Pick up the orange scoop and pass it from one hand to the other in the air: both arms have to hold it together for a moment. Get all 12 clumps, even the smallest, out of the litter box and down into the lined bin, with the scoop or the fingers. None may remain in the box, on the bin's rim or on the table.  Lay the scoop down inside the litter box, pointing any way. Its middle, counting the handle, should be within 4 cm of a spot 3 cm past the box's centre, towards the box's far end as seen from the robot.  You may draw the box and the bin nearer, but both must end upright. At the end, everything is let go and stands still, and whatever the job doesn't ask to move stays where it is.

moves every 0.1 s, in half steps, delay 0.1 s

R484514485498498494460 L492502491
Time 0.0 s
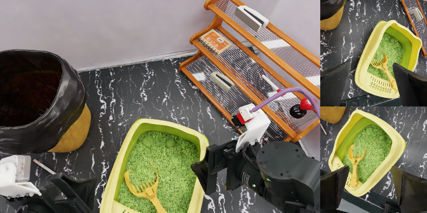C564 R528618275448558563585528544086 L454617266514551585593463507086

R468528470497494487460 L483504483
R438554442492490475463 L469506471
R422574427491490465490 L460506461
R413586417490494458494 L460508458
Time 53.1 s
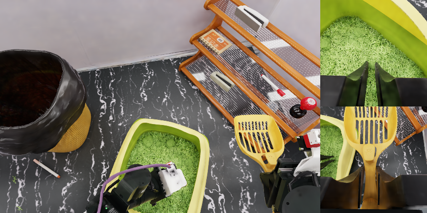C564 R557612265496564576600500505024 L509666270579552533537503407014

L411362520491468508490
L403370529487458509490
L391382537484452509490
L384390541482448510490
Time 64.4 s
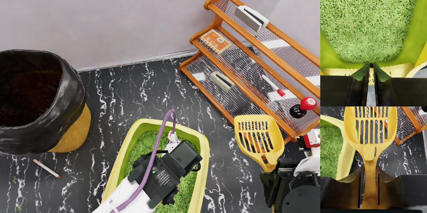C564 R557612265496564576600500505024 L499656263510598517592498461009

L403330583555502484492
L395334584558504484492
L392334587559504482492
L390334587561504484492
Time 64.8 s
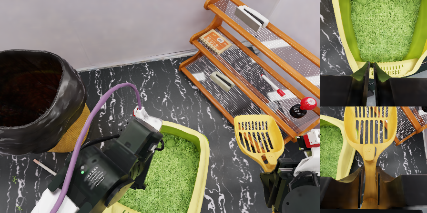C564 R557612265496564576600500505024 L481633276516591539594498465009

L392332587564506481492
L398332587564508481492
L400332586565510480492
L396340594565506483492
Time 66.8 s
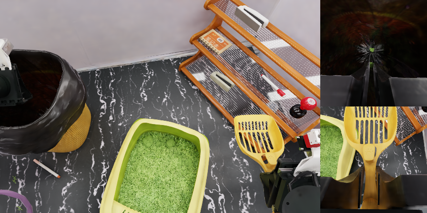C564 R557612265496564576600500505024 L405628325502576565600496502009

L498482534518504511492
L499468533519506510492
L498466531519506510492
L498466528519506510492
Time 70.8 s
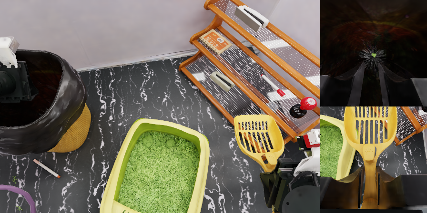C564 R557612265496564576600500505024 L405628330500573569600501500030

hold
hold
L499470498508500501536
L497442497514500501536
L496392495527500500526
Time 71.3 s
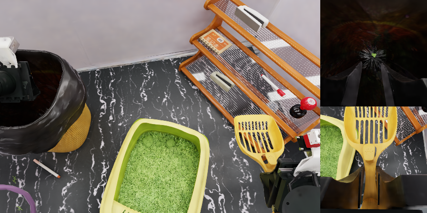C564 R557612265496564576600500505024 L405628330500572569600501500064

L495342494538502501500
L507326481543504500500
L521326466541508498500
L559370440527514497500
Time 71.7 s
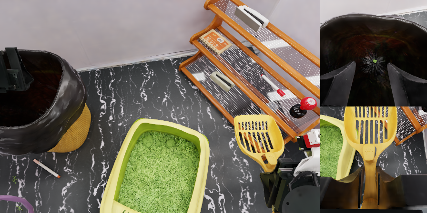C564 R557612265496564576600500505024 L405609331499560580600502499065

L591396422519522497500
L629426402509528498500
L660450391503536497500
L673468388499540498500
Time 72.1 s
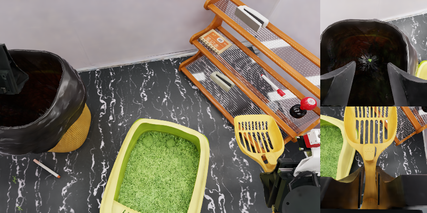C564 R557612265496564576600500505024 L420596319508555583599502488065

L667482387496540498500
L658506395497542500500
L655530401499542498500
L646562414503546500500
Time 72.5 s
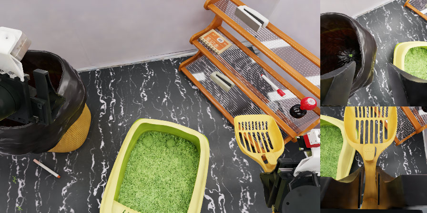C564 R557612265496564576600500505024 L444596305526557578595502468065

L640570438513548499500
L633582460523550499500
L632586474529554496500
L633588481533556495500
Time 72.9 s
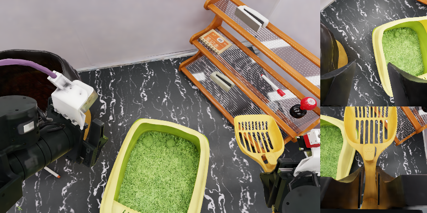C564 R557612265496564576600500505024 L466614291543562566584501445065

L634582486536558492500
L635582487537560491500
L635580487539562490500
L632590493538562488500
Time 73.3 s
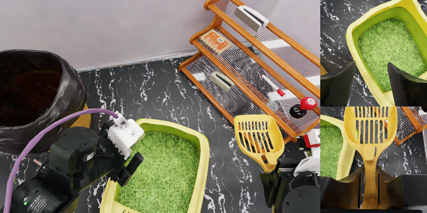C564 R557612265496564576600500505024 L484635285559559554565505424065

L632606496533562489500
L625620499529560490500
L618618500529556490500
L604604509528542489500
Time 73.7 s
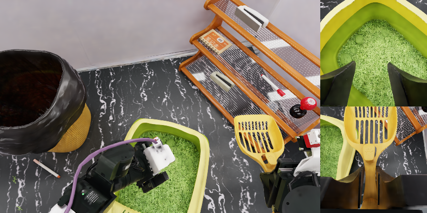C564 R557612265496564576600500505024 L504660282574556537538510408065

L591592516525530486500
L572566519522518486500
L557548519519512486500
L544528514516508488500
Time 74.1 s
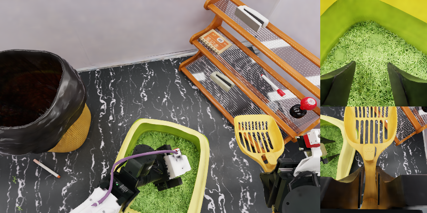C564 R557612265496564576600500505024 L514677284578554532529514405065

L536518511514506488500
L529506506512506489500
L521494506511504491500
L514494501506504495500
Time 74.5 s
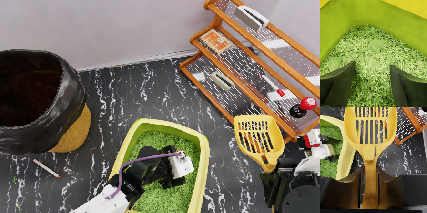C564 R557612265496564576600500505024 L517680285580550533528517406065

L510496496505504496500
L510496496505504496500
L510496496505504496500
L509496495503504497500
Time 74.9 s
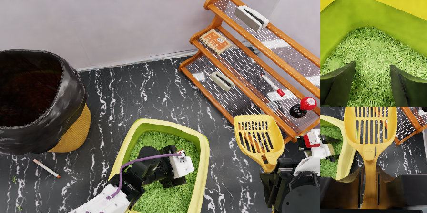C564 R557612265496564576600500505024 L518679286581549533528517406065

L506498495
L503500495
hold
hold
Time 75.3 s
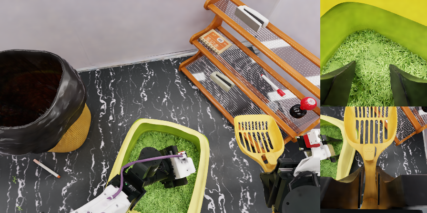C564 R557612265496564576600500505024 L519679285581548533527518406065

L497504497
L497504497
L497504497
L497504497
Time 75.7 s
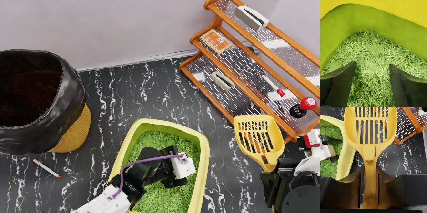C564 R557612265496564576600500505024 L519679285582548532527518405065

L497504497
L497504497
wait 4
L498500501500500500460
L498500501500500500460
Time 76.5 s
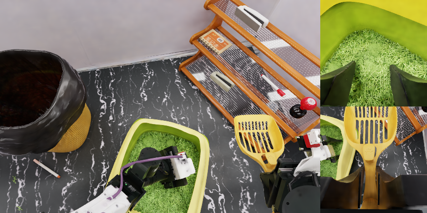C564 R557612265496564576600500505024 L519679285582548532527518405060

L500500500500500500460
L500500500500500500470
L500500500500500500471
L500500500500500500471
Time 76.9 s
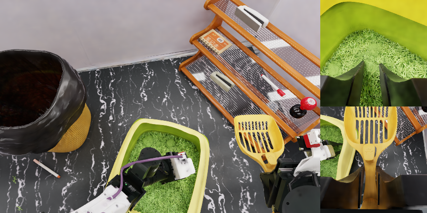C564 R557612265496564576600500505024 L519679285582548532527518405029

L500500500500500500472
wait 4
L488476495
L476450491
L453404486500496500490
L437358483500494500490
L417322496499478496490
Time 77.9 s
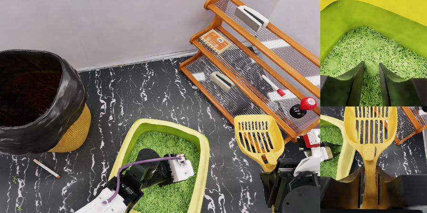C564 R557612265496564576600500505024 L516675282581550531526517405029

L400316505496466495490
L389334513487454498490
L381346519482442500490
L372354527477436501490
